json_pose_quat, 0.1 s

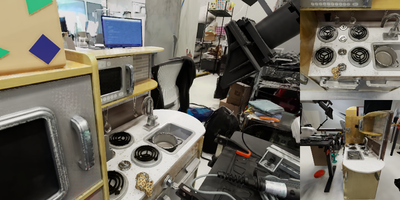R 336 3 468, 75 2 -66, 2 -100 0, 73. Camera 240 398 562, 60 -71 -38, -76 -65 3
{"arm": {"position": [0.336, 0.003, 0.468], "rotation": [0.005, -0.912, -0.011, -0.410], "gripper": 0.073}}

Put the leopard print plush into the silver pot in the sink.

{"arm": {"position": [0.338, 0.004, 0.463], "rotation": [0.005, -0.913, -0.011, -0.408]}}
